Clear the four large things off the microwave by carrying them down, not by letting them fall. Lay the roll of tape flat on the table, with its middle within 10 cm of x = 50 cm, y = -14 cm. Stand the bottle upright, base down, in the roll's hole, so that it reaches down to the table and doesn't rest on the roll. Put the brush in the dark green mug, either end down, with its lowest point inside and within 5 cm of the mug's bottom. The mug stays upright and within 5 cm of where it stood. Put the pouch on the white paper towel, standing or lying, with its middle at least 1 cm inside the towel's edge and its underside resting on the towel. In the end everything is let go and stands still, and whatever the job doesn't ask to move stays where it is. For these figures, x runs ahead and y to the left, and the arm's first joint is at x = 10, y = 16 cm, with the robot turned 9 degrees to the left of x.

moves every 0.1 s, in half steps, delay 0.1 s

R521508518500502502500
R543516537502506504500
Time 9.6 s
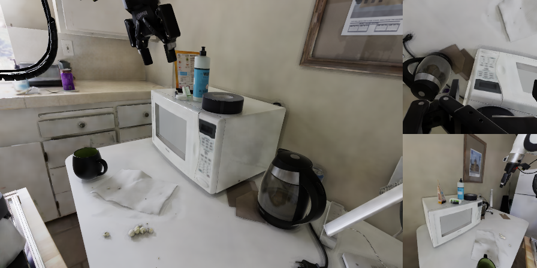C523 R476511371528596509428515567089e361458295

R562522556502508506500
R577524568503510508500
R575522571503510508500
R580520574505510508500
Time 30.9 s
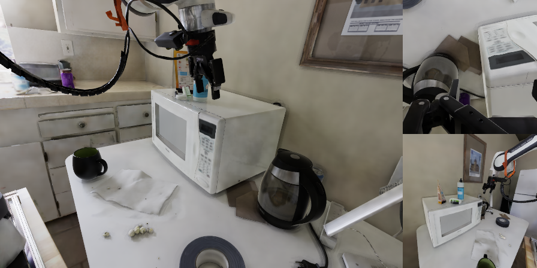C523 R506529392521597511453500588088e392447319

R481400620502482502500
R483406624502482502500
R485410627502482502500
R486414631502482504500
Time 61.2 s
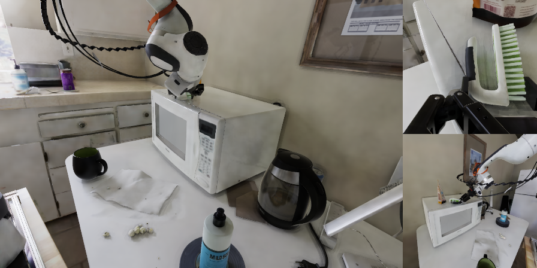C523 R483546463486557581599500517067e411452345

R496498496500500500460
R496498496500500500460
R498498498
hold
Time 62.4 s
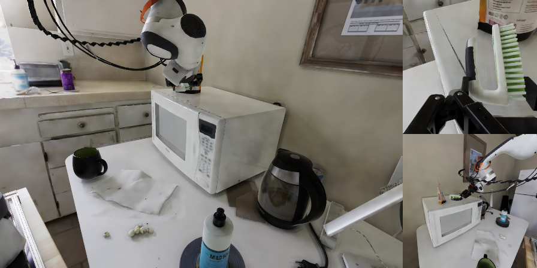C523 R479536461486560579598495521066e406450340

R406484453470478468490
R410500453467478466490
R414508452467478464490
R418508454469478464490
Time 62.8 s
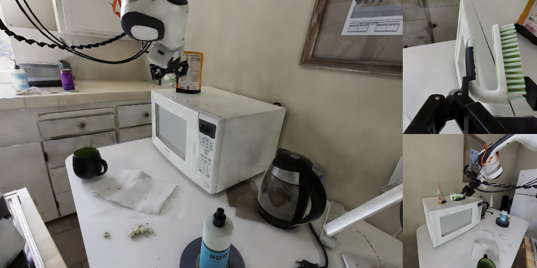C523 R465532455486573567592485536066e397447330

R420512456469478462490
R425514458471478462490
R427520459471478462490
R429522459471478462490
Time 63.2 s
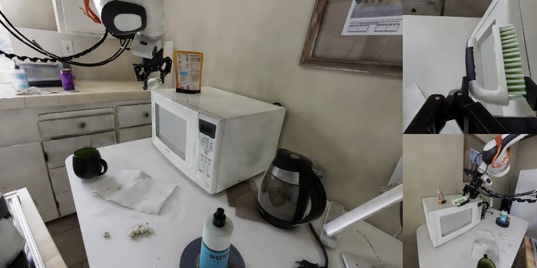C523 R452534449491584553582476552066e389447323

R433526459471478460490
R437528461471478460490
R439530460471476460490
R441532460471476460490
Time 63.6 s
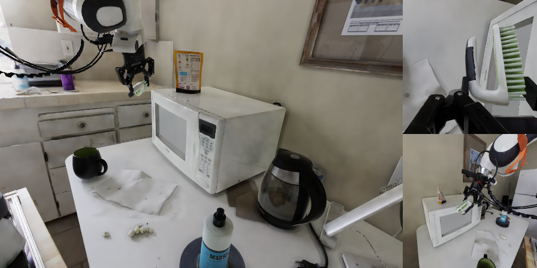C523 R440538443500592539569471567066e382447319

R441534460471476460490
R441536460471476460490
R441536460471476462490
R441536458469476462490
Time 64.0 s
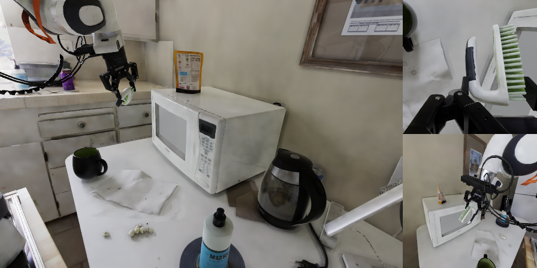C523 R429545438513595527552470580066e376448316

R443536458469478460490
R443536460469476460490
R443536462469476460490
R443536464471476460490
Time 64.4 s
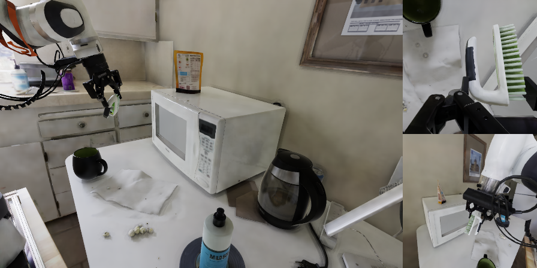C523 R418552432527595516535475590066e370450314

R443534466471476460490
R443534468471476460490
R444532470471474458490
R442532474471474458490
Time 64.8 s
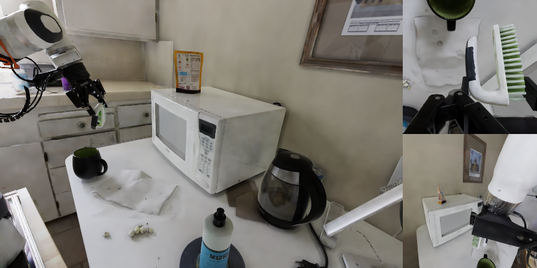C523 R407560425544590505516486598066e365451314

R444536480473476462490
R451538488478478470490
R458536495482482477490
R470526504487488485490
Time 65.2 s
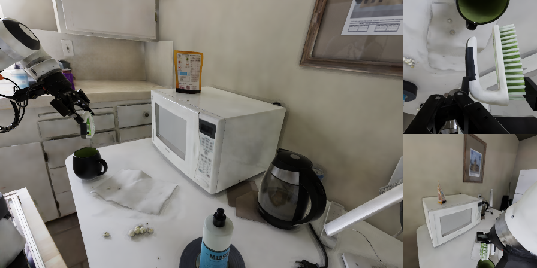C523 R400566420558582501504496600066e361452315

R479526510491494491490
R485524515494496494490
R485524517496498496490
R485520519
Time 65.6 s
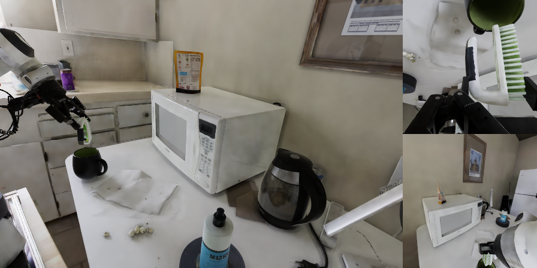C523 R398571418563578500500500600066e361452318

R484518521498498498490
R482516523
R480514526
R478514528
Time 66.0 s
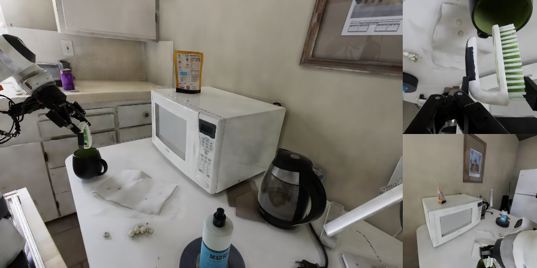C523 R399574417564577498500502600066e362451322

R480508530
R480502530
R480498530
R480494532
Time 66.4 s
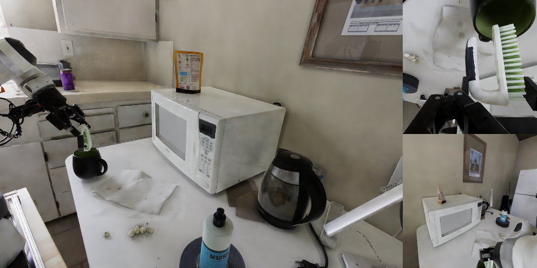C523 R398576416564577497500503600066e363451324

R482494531
R482494529
R484496525
R489498515
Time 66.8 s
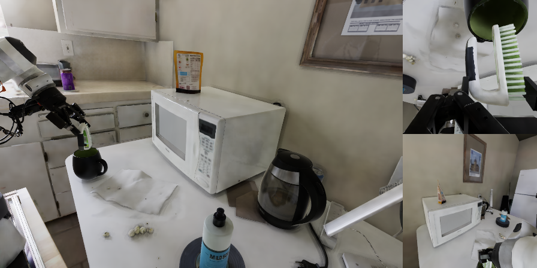C523 R397576419564577499499502600066e364451326

R494500506
hold
R502500496
R504498496
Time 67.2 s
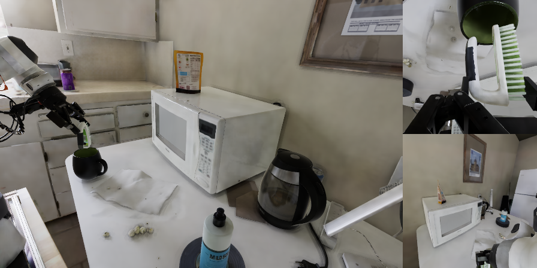C523 R396576421563578500499501600066e366450327

R502496496
R502496498
R502496498
hold
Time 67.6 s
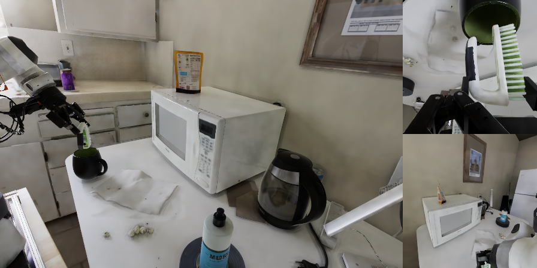C523 R396576420563578499499502600066e366450328

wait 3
R502510504502498494490
R501522508501500492490
R501536508502500494490
R499544508
R497548508
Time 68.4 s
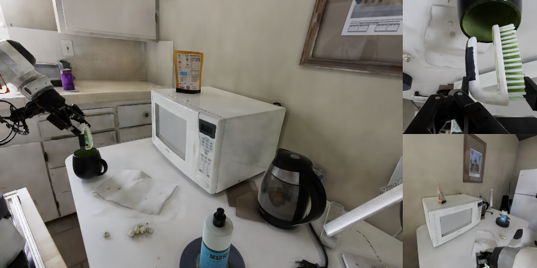C523 R397578421568573501498500600066e365451330

R495550510499502508490
R491554509499502508490
R489556509499502508490
R489554509499502508490
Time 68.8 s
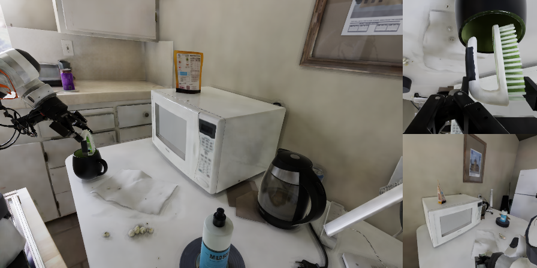C523 R398585421568573499499502600066e367451339

R489550511503500508490
R493546511502500506490
R495534510
R496530506
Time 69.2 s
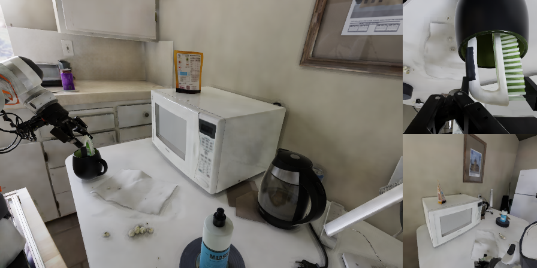C523 R397590421568574499500502600066e364453342

R494530506
R494532504500498506490
R494534502501498508490
R496534500501498508490
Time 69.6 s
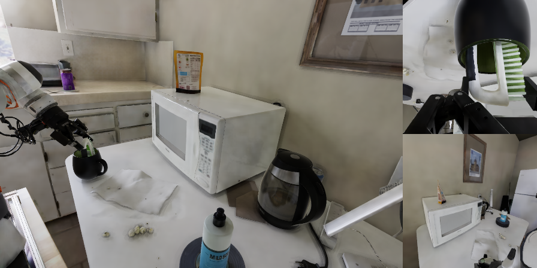C523 R397592421569573499500501600066e360455343

R496530502501498508490
R494524502499498508490
R494520504499498508490
R492516507501496508490
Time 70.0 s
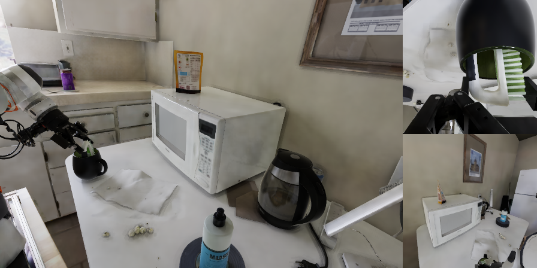C523 R397594420569572499501501600066e357456343

R493514509501496510490
R493514509501496510490
R496512504499498508490
R498508502
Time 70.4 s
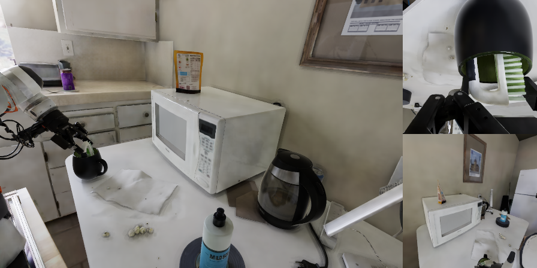C523 R396596421567574500499501600066e356457344

hold
hold
hold
hold
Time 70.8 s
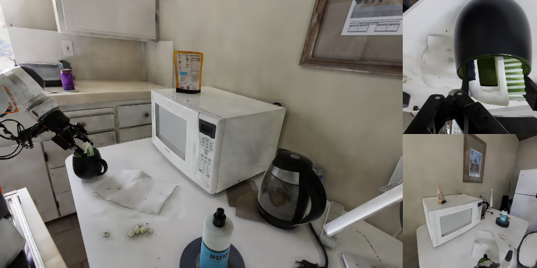C523 R396596421566575499499502600066e356457344

hold
R500500500500500500516
R500500500500500500516
R500500500500500500516
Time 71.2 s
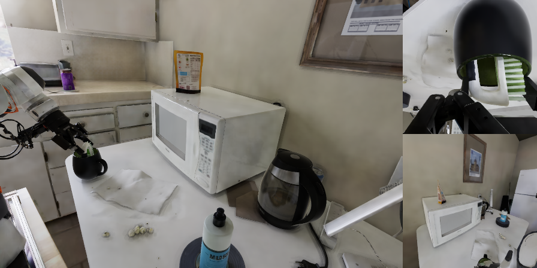C523 R396596421566575499499502600069e356457344

R500500500500500500510
hold
hold
hold
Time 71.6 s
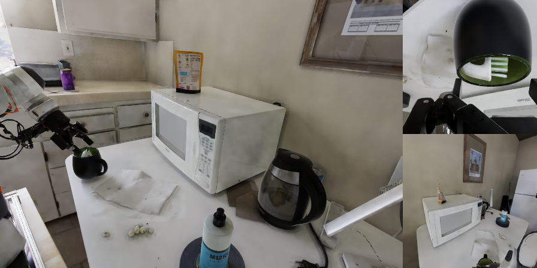C523 R396596421566575499499502600082e356457344

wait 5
R486472499
R472446500
R467410509500500500506
R467392513498498502506
R477408508496500504506
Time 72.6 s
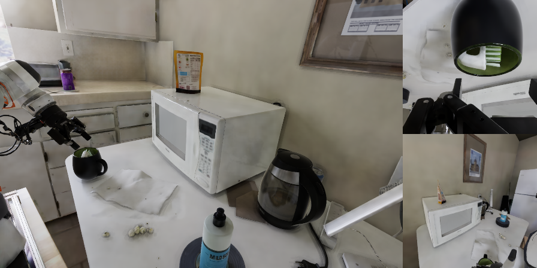C523 R394589423567574502498500600085e359455340

R509418517494500506500
R542426527494500506500
R567414543494498502500
R578402552496496498500
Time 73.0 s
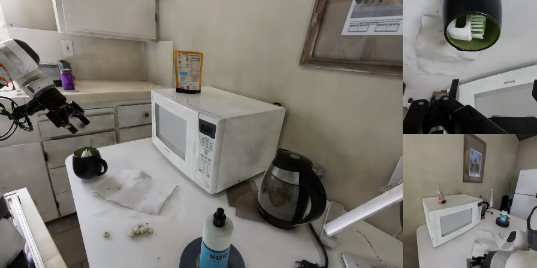C523 R394577428564577503496500600088e370450335

R578396556496494498500
R576394556498494498500
R576396554498494500500
R576398554496494500500
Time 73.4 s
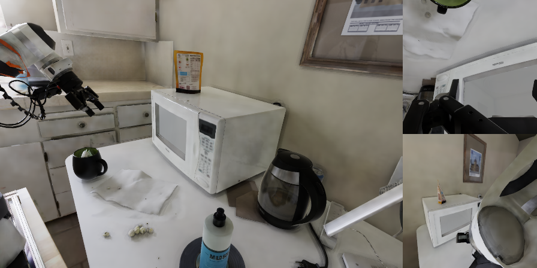C523 R406562438563578505493500600088e370450332

R576402554496494502500
R576404554496496502500
R578408554494496502500
R580410554492498503500
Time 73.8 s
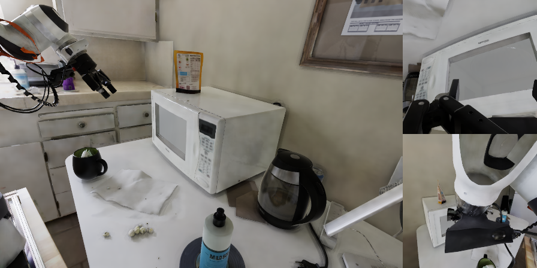C523 R416546448562578509488498599088e371449331

R582412554490498505500
R584416556490498505500
R587418558490498507500
R589420560490498507500
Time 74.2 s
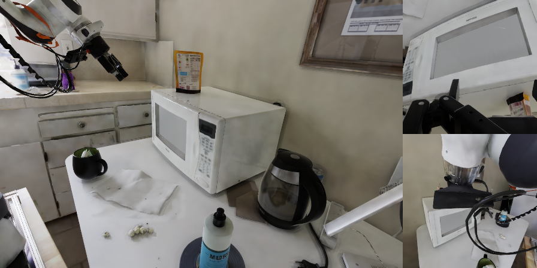C523 R427531457562578512484497599088e375449334

R591420561490498505500
R595422563490498505500
R597426567490498507500
R599430569490498507500
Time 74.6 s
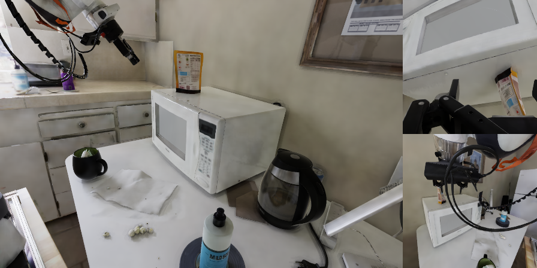C523 R437516467560579514481497598088e384448339

R604434572490498507500
R606440574491498509500
R602454573493500509500
R593468569493500509500
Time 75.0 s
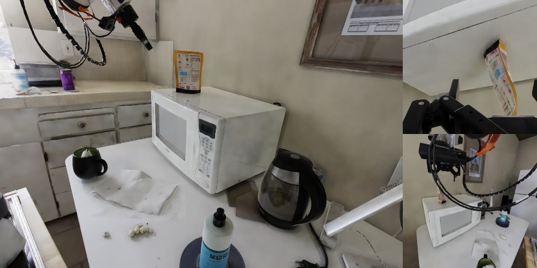C523 R450502477559579516477498597088e397450346

R585482562491500509500
R583494562490500507500
R579502558490500507500
R576510554490502505500
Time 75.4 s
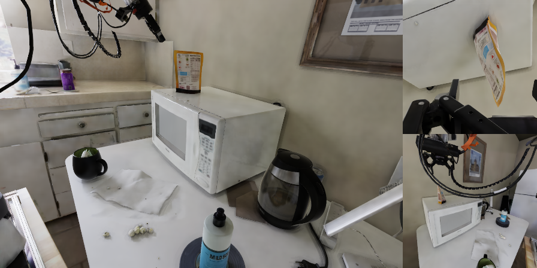C523 R460494486557580518474497597088e408455355

R568518545490504505500
R559528538490504505500
R550534530490504503500
R546536523490504503500
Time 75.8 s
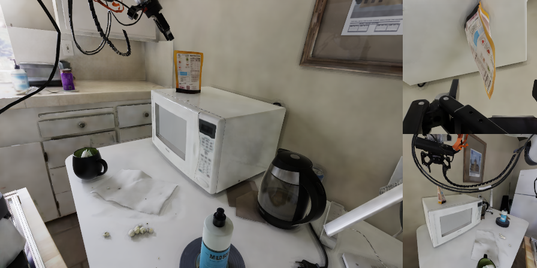C523 R467492493554582519472496596088e415461363

R543536517490506501500
R539536511490506499500
R539536509490506499500
R537536507490506499500
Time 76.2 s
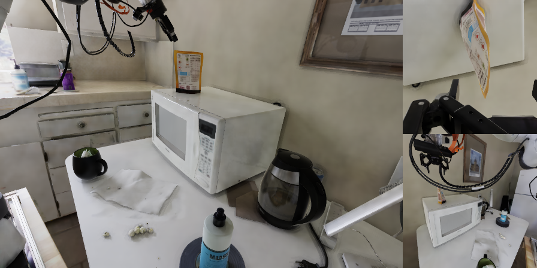C523 R470493497553582520471495596088e417464367

R536536505490506499500
R534536503490506499500
R530536500490508499500
R526534496490508497500
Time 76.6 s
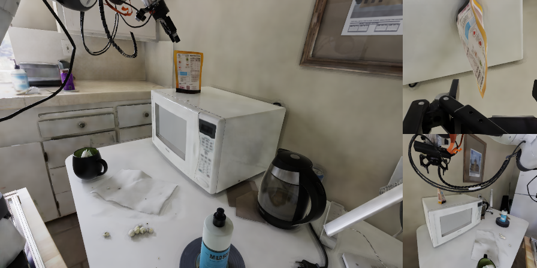C523 R472493498552583521470495595088e418466369

R522534494488508497500
R521532492488508497500
R521532490488508497500
R518530495492506499500
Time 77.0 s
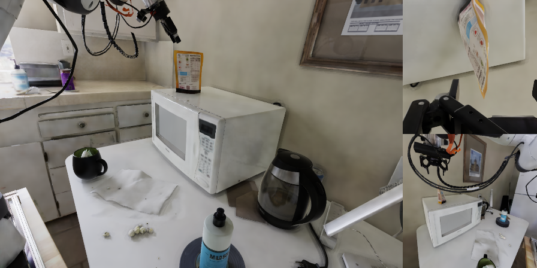C523 R473494498553583518472497596088e418468370

R514522499496504500500
R508510499
hold
R498494496
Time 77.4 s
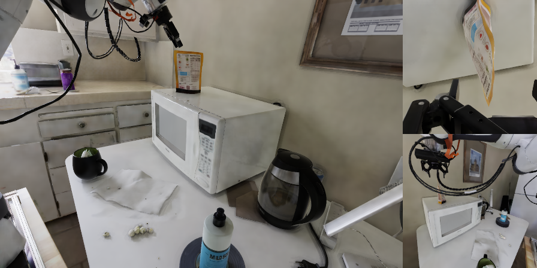C523 R475498498554583515473500596088e419470373

R496494496
R496496496
R496498496
R498498496
R498498496
R498498494
R498498496
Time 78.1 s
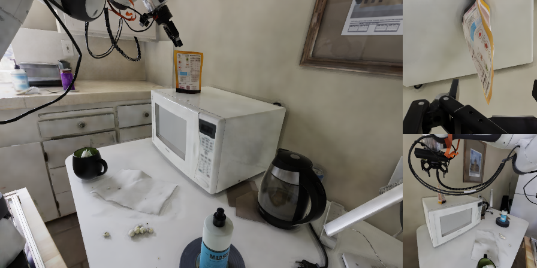C523 R475498498554583515474499596088e419470373

R498500496
R498502496
R498504496
R498504496
R500504496
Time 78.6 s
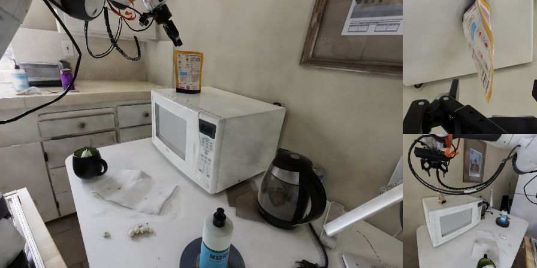C523 R475497498554583515473500596088e419470373

R502502496
hold
hold
hold
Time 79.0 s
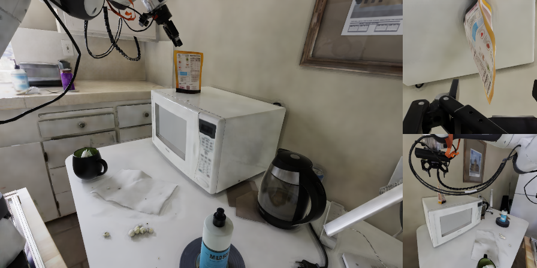C523 R475497498554583515474500596088e419469372

R496502502
R496502504
R498500504
R498500504
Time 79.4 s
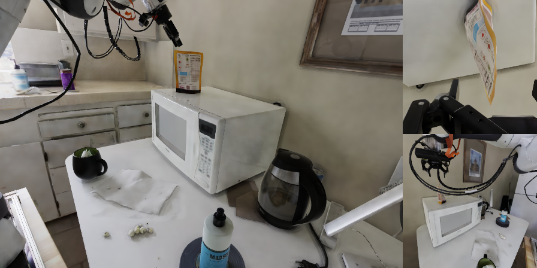C523 R475498497554583514474500597088e419469372

R500500504
R513518507
R525534512
R525534512
R529540516
R528542520
R528540520
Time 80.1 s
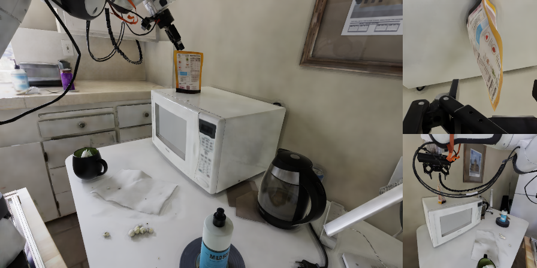C523 R478502497554583514475501597088e420470372

R522532520
R519528519
R517524519
R515522519
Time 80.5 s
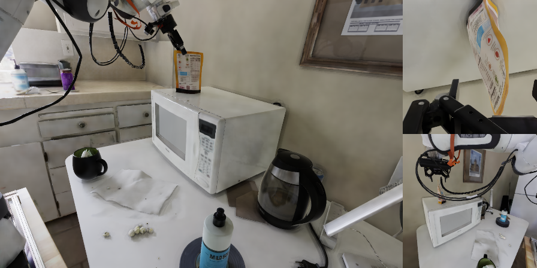C523 R480506498553583513475501597088e421470372

R517522519
R517522519
R517522519
R515520519
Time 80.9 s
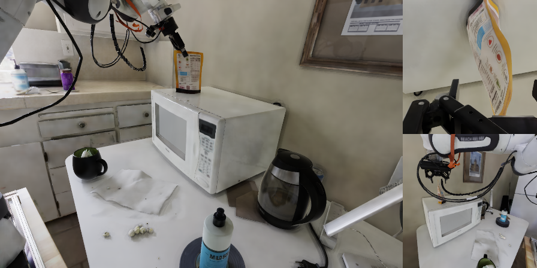C523 R482508498553584513475501597088e422471372

R513514517
R509510517
R509506517
R507506516
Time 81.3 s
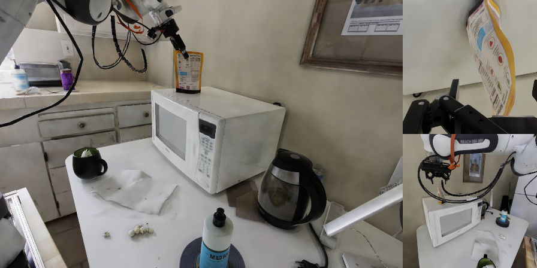C523 R483510498553584514475500597088e423472373

R507506516
R507506514
R507504512
R505500508
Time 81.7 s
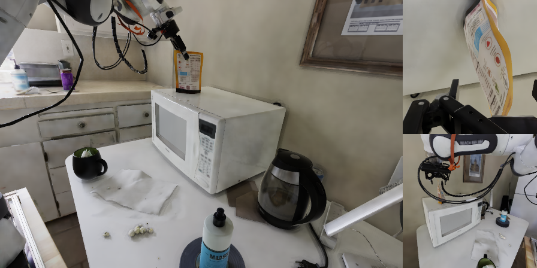C523 R483511500553584515474499596088e423472373

R502498506
R500494504
R500494504
R500496502
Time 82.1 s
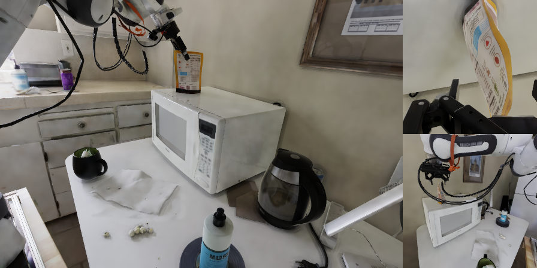C523 R484511500554583515474499596088e423472373

hold
hold
hold
hold
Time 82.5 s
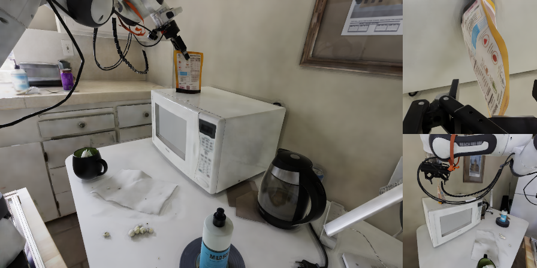C523 R484510500554583516474499596088e423472373

hold
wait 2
R498500498498500500460
R500500498498500500460
R500500498498500500460
